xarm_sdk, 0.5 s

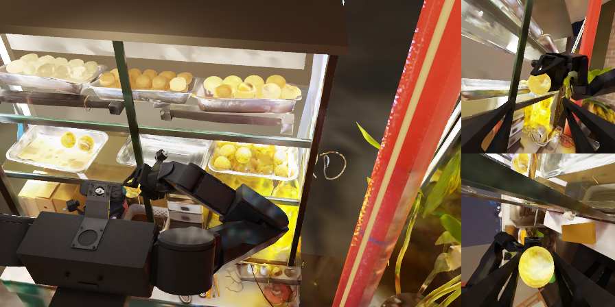R 331 45 90, 11 85 -52, 17 -53 -83, 49. L 290 84 62, 59 -69 42, -80 -57 19, 77. Camera -482 -360 1036, 72 10 -69, 13 -99 0
right.set_servo_cartesian([330.6, 44.9, 90.2, -122.1, -11.4, 0.0])
right.set_gripper_position(419)
left.set_servo_cartesian([290.1, 84.5, 61.7, 24.2, -62.9, 103.8])
left.set_gripper_position(659)

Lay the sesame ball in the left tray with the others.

right.set_servo_cartesian([330.3, 43.8, 89.1, -122.3, -11.9, -0.8])
right.set_gripper_position(401)
left.set_servo_cartesian([309.4, 61.3, 81.8, 23.8, -63.0, 104.4])
left.set_gripper_position(598)
